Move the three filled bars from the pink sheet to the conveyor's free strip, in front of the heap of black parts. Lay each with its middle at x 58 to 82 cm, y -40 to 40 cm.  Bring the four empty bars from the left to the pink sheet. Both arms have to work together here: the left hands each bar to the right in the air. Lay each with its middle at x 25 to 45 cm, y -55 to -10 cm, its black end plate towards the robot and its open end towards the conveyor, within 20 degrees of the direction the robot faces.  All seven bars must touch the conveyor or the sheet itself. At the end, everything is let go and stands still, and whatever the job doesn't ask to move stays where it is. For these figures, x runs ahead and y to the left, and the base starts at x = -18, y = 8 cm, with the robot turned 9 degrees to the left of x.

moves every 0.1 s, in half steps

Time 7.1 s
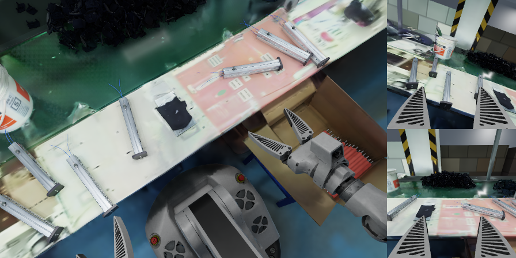C569 R550663317447537576582500557119e626618174 L443664241444539573568471567119e551619120 E500542

B505499505 E498498
B510498507
B514497509
B518496511
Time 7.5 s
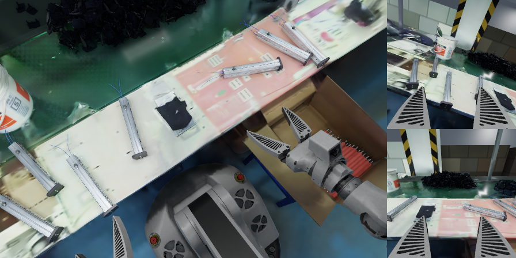C569 R549663318446537575581500558119e626618176 L442664241443539573567471568119e552619121 E500542

B520496512
B521495513
B522495513
B522495512
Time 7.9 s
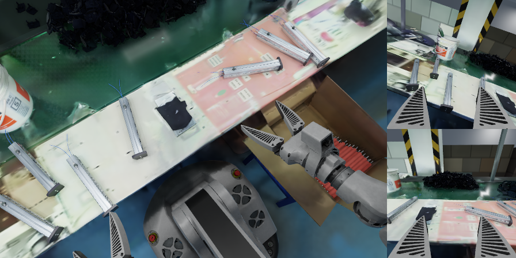C569 R544663323444537574580500560119e626618183 L440664243441539571565471570119e553619126 E500542

B522495512
B522495512
B521494512
B521494512
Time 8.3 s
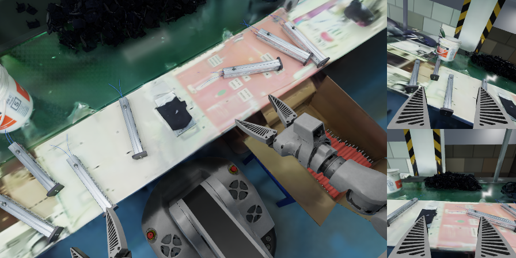C569 R540663328442537573578500562119e625618190 L438664245439539570564471571119e553619131 E500542

B521494512
B521494512
B522495513
B522495513
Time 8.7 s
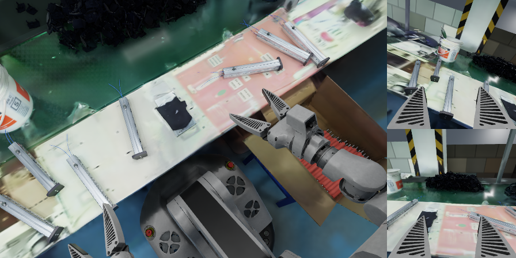C569 R536663332440537571577500564119e624618197 L436664247438539568562471573119e554619136 E500542

B522495513
B522495513
B521494512
B521494512
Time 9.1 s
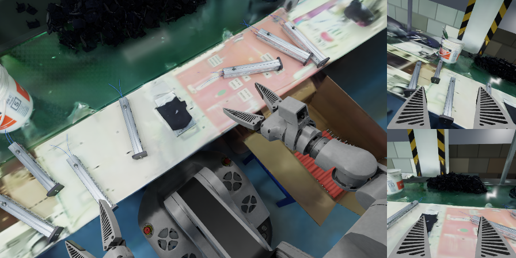C569 R531663337439537570575500566119e623618203 L433664249436539567560471575119e554619141 E500542

B521494512
B521494512
B521495512
B522495513
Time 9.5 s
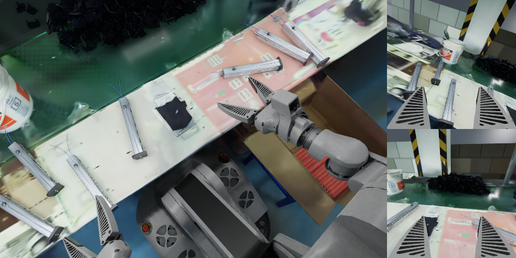C569 R527663341437537568574500568119e621618210 L431664252435539565558471576119e554619147 E500542

B522495513
B522494513
B522494512
B521494512
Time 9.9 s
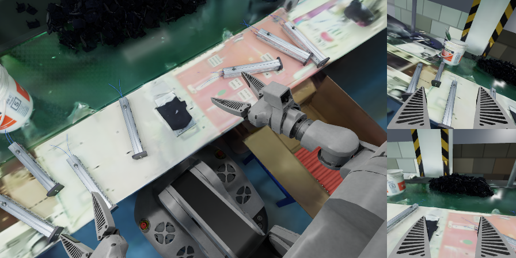C569 R522663346435537567572500570119e620618217 L428664254433539563556471577119e554619152 E500542

B521494512
B521494512
B521494513
B521495512
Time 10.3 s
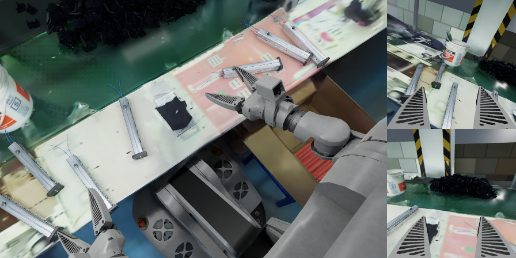C569 R517663350434537565570500571119e618618224 L426664256431539562554471579119e554619157 E500542

B521495513
B521495512
B521495512
B521494513
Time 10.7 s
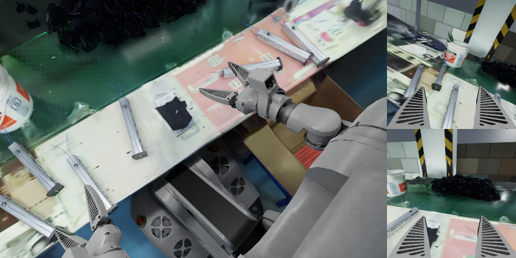C569 R512663354432537563568500573119e616618230 L423664257430539560553471580119e554619162 E500542

B522494513
B522494513
B522494512
B521495512
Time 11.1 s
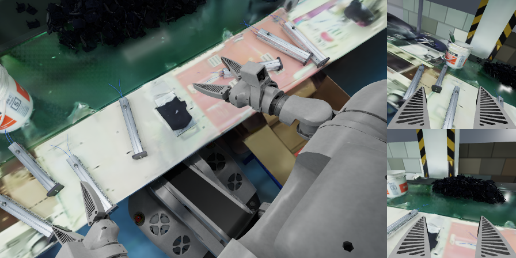C569 R507663358430537562566500575119e615618237 L421664259428539558550471581119e554619167 E500542

B521495512
B521495512
B521495512
B521495513
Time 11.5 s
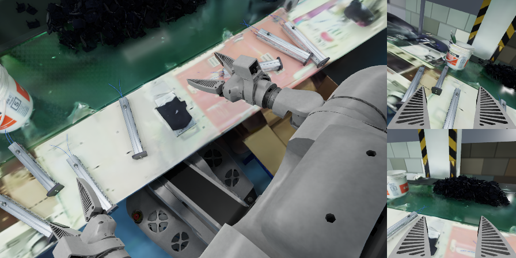C569 R502663362429537560565500576119e613618243 L418664261427539556548471583119e554619172 E500542

B517496509
B512497506
B507498503
hold
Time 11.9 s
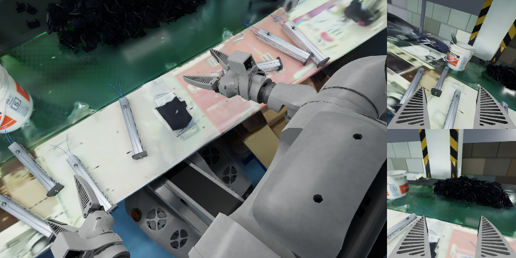C569 R500663365428537559564500577119e611618248 L417664263426539555547471583119e553619175 E500542

hold
hold
hold
R523508510499492496460 L492506493497500500460
R545516520498482491460 L486514486494500499460
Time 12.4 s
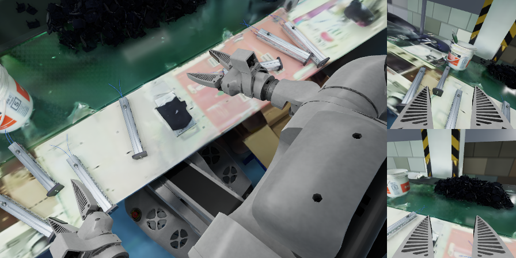C569 R503664366427539556560499580087e613619250 L416665261426540554547473584088e552620175 E500542

R556524524497478487460 L480516485493498501464e468514467
R557526526497478487482 L479518486493498501488e459514456
R557524526496478488491 L482522487492502499495
R557524526496476488500e550514578 L479522486492502499500
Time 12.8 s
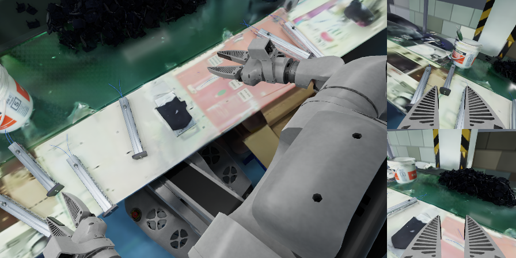C569 R515669372423547543547496588056e619624261 L411669257426543551546478586063e546623169 E500542

R555526527497476487500e552504584 L479522486492500499500e462516472
R555526527497476487500 L477520485493500501500e460510466
R555522527497476487500 L480522485490500500500
R557520529497474487500 L479522484492500499500
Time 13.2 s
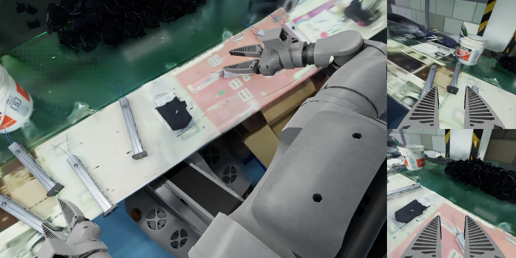C569 R528674377422556528531495595056e628623277 L407673253425546548545483588063e540626165 E500542

R557520529497474487500 L476522483492500499500
R557520529497476487500 L477522485492500499500e468514482
R557520529498476488500 L477522485493500501500e468510482
R558522530500476487500 L479522484492500499500
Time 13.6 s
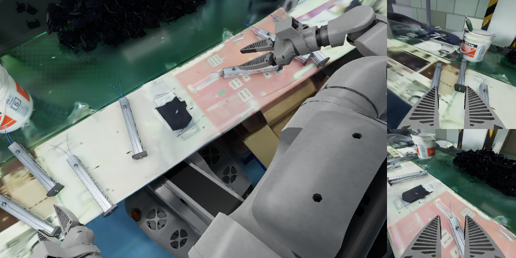C569 R540679383424563514514496599056e633621292 L402678249425550544545488589063e534629164 E500542

R560522534499476486500 L478522482492498499500
R559520532499474486500 L477522485492500499500
R560522534499474486500e513458587 L476522483490500500500
R558522533498476488500e512450585 L475522482490500500500
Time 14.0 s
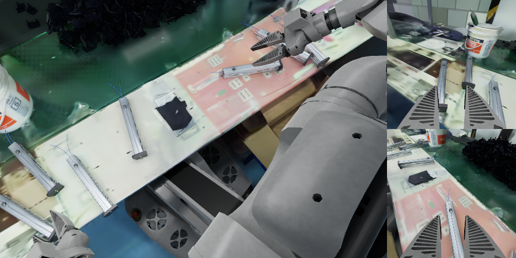C569 R553683389429570500497497600056e634617307 L398682246425553541544494589063e530632163 E500542

R537514517498484491500 L486514488
R533512512498486491500 L487512490496498501500
R536512512498484491500 L486514488496498501500
R538514518499484493500e499458552 L487514490494500499500
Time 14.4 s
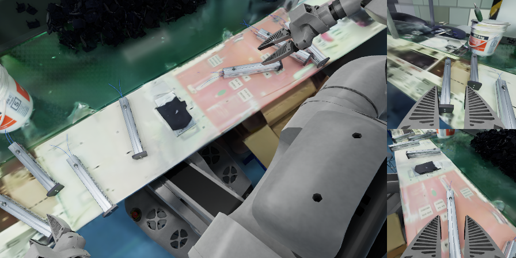C569 R560686393433574492487499599056e634612317 L395685244425554538543497590063e527634163 E500542

R520508512501490494500e506450539 L492508493
R524514504499492493500 L492506493
R521510504499492496500 L492508493497500500500
R519506508499492496500e497470531 L495506497
